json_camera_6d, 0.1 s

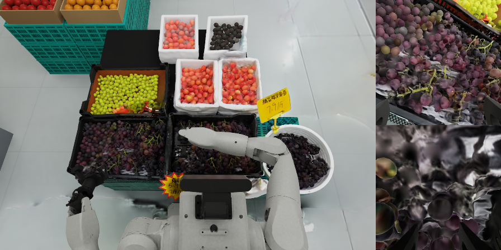R -19 107 1314, 2 28 96, -100 -2 2, 37. L -451 225 1090, 1 -49 87, 86 -43 -26, 89. Camera 1325, -2 -40 -91
{"right": {"position": [-0.019, 0.107, 1.314], "rotation": [-0.025, 0.959, -0.283, -1.000, -0.019, 0.022], "gripper": 0.037}, "left": {"position": [-0.451, 0.225, 1.090], "rotation": [-0.504, -0.755, -0.419, 0.864, -0.432, -0.259], "gripper": 0.089}}

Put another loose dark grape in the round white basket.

{"right": {"position": [-0.018, 0.113, 1.331], "rotation": [-0.022, 0.957, -0.289, -1.000, -0.016, 0.024], "gripper": 0.038}, "left": {"position": [-0.451, 0.225, 1.089], "rotation": [-0.504, -0.755, -0.419, 0.864, -0.432, -0.259], "gripper": 0.089}}
